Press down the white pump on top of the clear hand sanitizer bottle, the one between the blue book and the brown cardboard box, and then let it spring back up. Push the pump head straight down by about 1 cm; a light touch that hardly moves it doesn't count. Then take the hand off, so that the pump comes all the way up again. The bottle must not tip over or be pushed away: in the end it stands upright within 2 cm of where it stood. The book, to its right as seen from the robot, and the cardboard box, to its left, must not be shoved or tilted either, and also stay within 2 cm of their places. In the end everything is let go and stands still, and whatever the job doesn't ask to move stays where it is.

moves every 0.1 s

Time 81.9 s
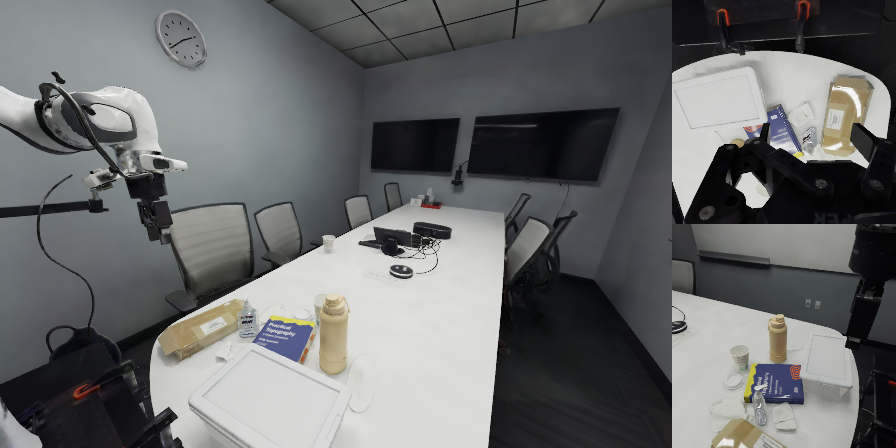C516 R392558388511599490422515561088e351460283

R506510509501500501460
R511520519501499501460
R517529527501499502460
R521536531501499502460
R525537533500499502460
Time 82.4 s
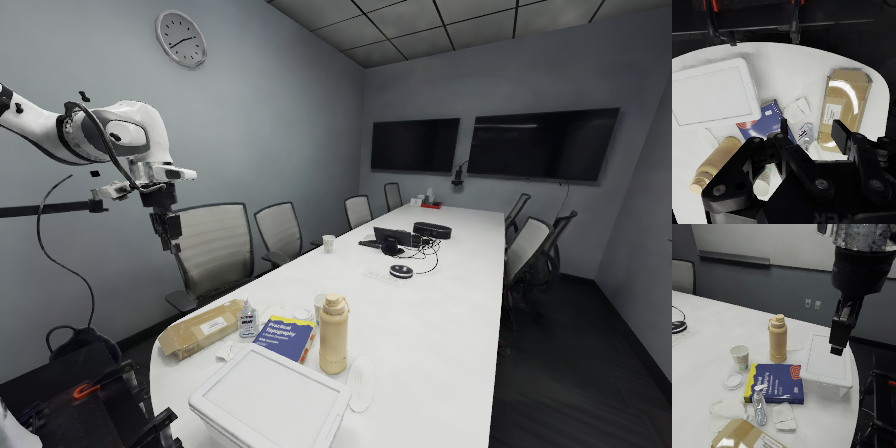C516 R395565394510599493422512561048e355458291

R521528527500498502460
R521526529500498502460
R522526531501497502468
R524529534501497501478
R520523527501498501488
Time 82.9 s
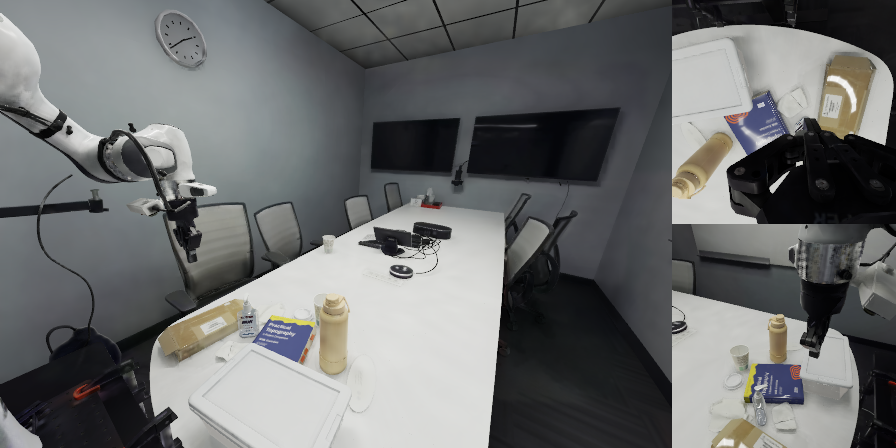C516 R401576404507600494421509560001e364456305

R521526528500498502500
R522527530501497502500
R524530533501497501500
R520525527501497501500
R520527528501497501500
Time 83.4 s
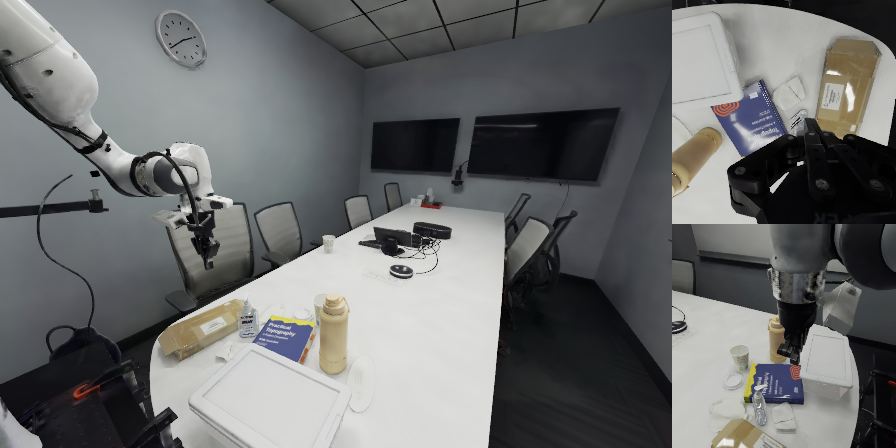C516 R406585413505600496420506560000e373457319

R521528531501497502500
R524531534501497502500
R521525528
R522528529501498501500
R522529530502497501500
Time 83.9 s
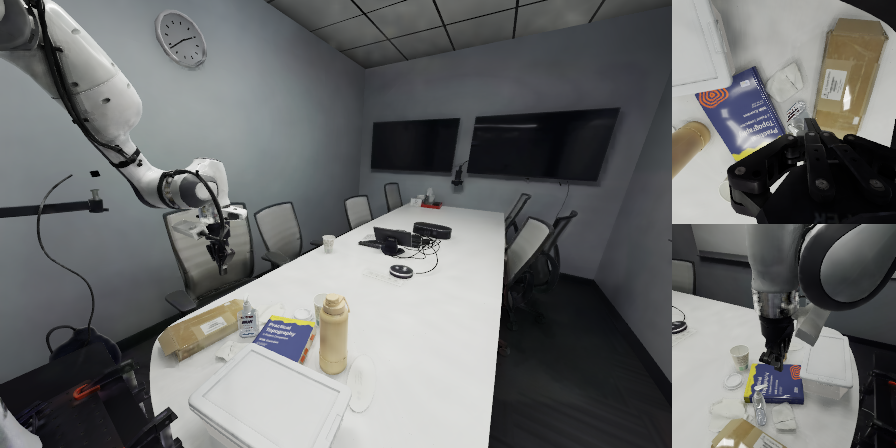C516 R412595422502600497419504559000e382461331

R523530532502497501500
R520526527501497501500
R519524525
R517521523501498501500
R516518521
